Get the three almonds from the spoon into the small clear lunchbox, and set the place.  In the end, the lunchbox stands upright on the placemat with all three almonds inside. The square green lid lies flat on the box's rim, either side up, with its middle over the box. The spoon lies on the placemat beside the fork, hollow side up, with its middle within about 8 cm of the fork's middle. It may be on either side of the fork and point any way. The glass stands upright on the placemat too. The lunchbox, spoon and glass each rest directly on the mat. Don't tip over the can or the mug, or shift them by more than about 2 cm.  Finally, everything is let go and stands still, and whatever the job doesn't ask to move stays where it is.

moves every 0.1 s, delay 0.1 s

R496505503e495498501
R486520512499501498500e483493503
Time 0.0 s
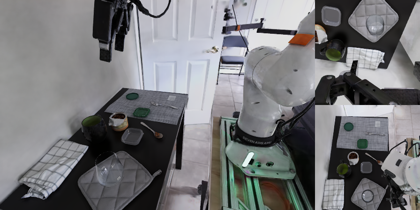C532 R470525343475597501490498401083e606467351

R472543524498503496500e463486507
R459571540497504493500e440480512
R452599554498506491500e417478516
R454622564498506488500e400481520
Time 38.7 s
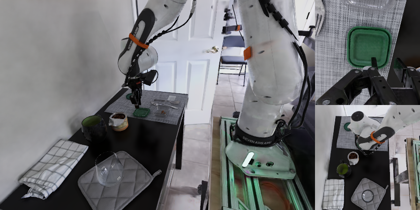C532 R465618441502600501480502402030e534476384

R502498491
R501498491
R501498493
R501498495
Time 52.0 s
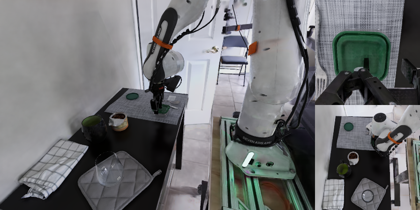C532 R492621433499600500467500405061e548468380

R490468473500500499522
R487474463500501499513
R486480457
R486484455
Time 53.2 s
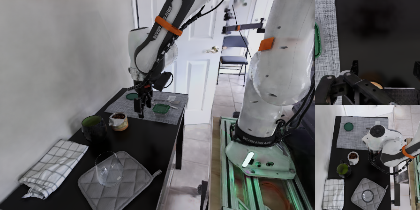C532 R477604400499600499468498405083e560462366

R486486459
R485486460
R484486460
R482486460
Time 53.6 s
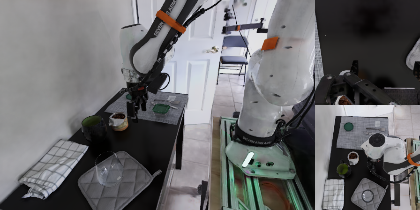C532 R473600387499600499468498405083e563462363

R481485460
R480487460
R479488459
R479491458
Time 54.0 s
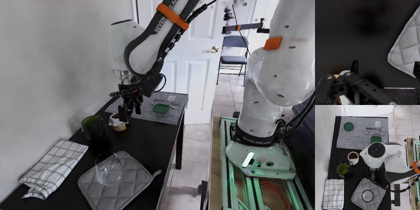C532 R468596375499600499469499405083e564461361

R478493457
R478497457
R477500457
R476503456501502498500
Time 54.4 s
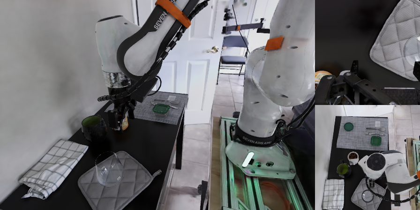C532 R463593363498600500469499405083e563462359

R475505456501502498500
R476506458501502497500
R478506464501502497500
R480506470501502497500
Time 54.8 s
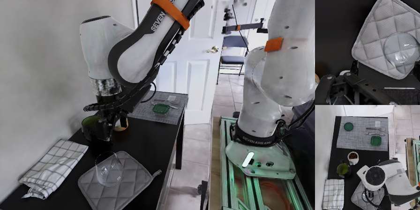C532 R458593350498600499469498405083e559462358

R484506481501502497500
R485506484501502498500
R487506486502502498500
R488506485502501498500
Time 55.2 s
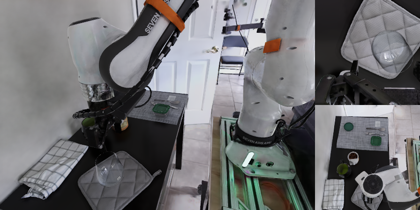C532 R455593345498600499468498405083e556463357

R489505485502501498500
R489505486501501498500
R489505487501502498500
R489505488502502498500
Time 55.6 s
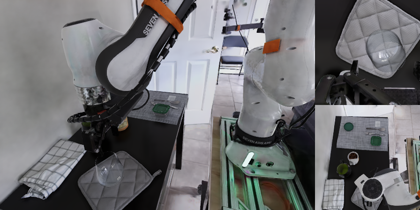C532 R454594342498600499469498405083e554463357

R490505488502502498500
R491505490502502498500
R493505493501501498500
R494505495501501497500
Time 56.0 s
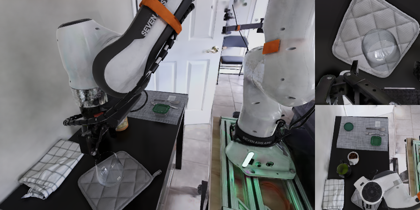C532 R453594340498600499468498405083e553464357

R494505497502501497500
R494505497502501498500
R494505497
R495505497
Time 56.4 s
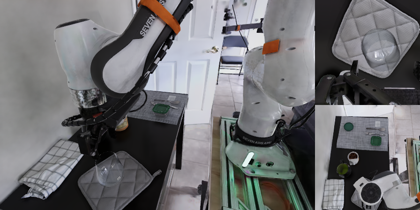C532 R452594340499600500468499405083e552464357

R496504498
R497502499
hold
hold
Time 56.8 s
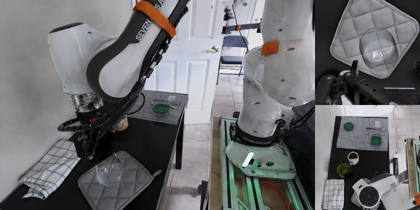C532 R451595339500600500467500405083e550465357

R501499502
R502499501
R502499501
R502499500
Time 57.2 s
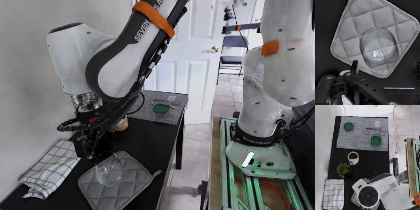C532 R451595339500600500467500406083e549465357

R502499501
R502499501
R502499501
R502499501
R501507501
R501516502
R500524502
R498529501
R496530500
R495523499
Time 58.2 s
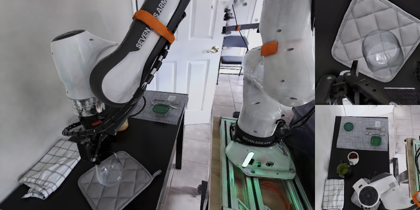C532 R452600340501600501468502405083e547466357

R495520498
R495517498
R495516497
R495516498
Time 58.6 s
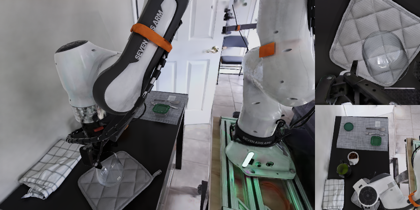C532 R452605340502600501468502405083e544467357

R495516498
R496516498
R496515498
R496512498
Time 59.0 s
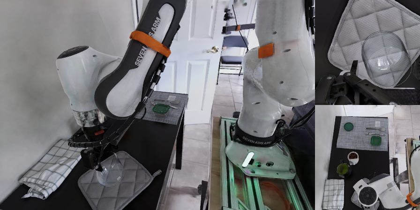C532 R452607340502600501468502405083e542468358

R496509498
R496507498
R496505498
R497505498
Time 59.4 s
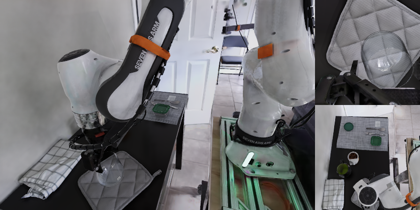C532 R451609340501600501468501405083e540468358

R498504499
R499502499
hold
hold
